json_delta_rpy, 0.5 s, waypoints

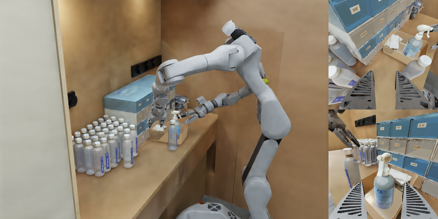R 288 -351 137, 83 44 -34, 47 -88 0, 106. L 434 -87 196, 19 -58 -79, -95 -31 0, 61. Camera 124 1776 991, 13 -93 -34, -99 -14 0

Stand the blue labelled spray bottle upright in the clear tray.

{"right": {"position": {"x": -32.2, "y": -15.4, "z": 62.2}, "rotation": {"roll": -0.1, "pitch": 0.4, "yaw": 0.3}, "grip": 0.89}, "left": {"position": {"x": 0.1, "y": -0.1, "z": 0.1}, "grip": 0.50}}
